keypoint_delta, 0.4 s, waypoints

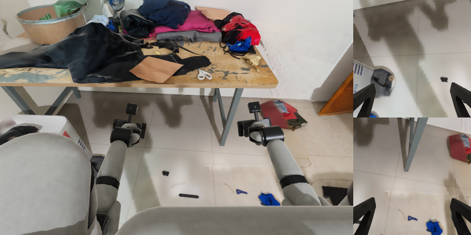R 341 608 535, 12 64 76, 98 -19 1, 89. L -210 614 530, -11 65 75, 98 20 -3, 89. Base. Camera 556, 0 72 69, 100 0 0

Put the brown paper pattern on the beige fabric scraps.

R495422499487503494496502505 L504408496504493505504496506
